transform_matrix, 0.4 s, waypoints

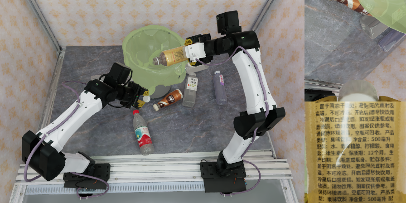R 401 -131 344, 42 61 -67, 70 24 67, 56. L 256 44 224, 23 -65 -73, 71 -39 58, 28. Camera -151 37 947, 48 -3 -88, -2 -100 2
right matrix: -0.571 0.703 0.423 0.401 0.753 0.244 0.611 -0.131 0.327 0.668 -0.669 0.344; gripper: 0.056
left matrix: 0.660 0.714 0.234 0.256 0.654 -0.392 -0.647 0.044 -0.370 0.580 -0.726 0.224; gripper: 0.028

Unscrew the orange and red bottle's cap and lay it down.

right matrix: -0.517 0.440 0.734 0.491 0.826 0.483 0.292 -0.093 -0.226 0.757 -0.613 0.364; gripper: 0.015
left matrix: 0.659 0.744 0.109 0.245 0.728 -0.594 -0.342 0.024 -0.190 0.305 -0.933 0.154; gripper: 0.000
